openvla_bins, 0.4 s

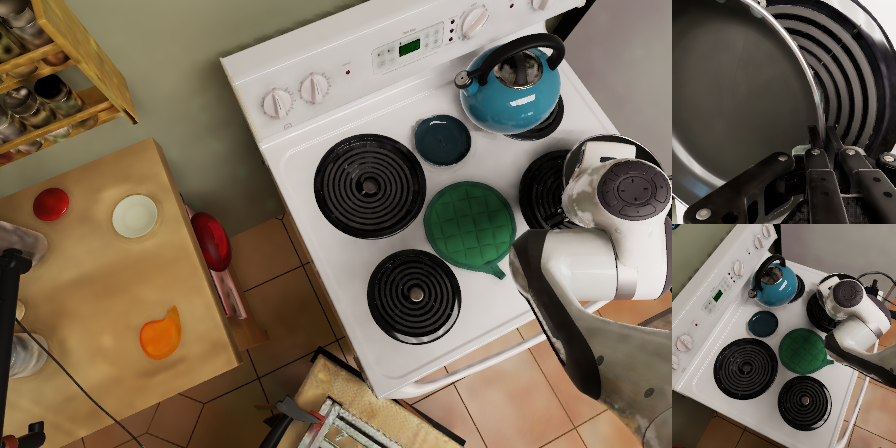R 462 -34 746, 37 1 93, -78 55 30, 6. Camera 791, 0 -26 -97

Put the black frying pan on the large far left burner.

82 127 126 128 128 128 0
